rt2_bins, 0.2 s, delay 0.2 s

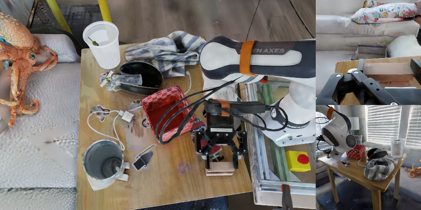R 296 236 53, -7 94 -35, 100 8 2, 74. Camera 461 357 649, 3 -45 -89, -100 -7 0

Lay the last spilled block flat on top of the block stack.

0 128 128 128 128 127 128 156
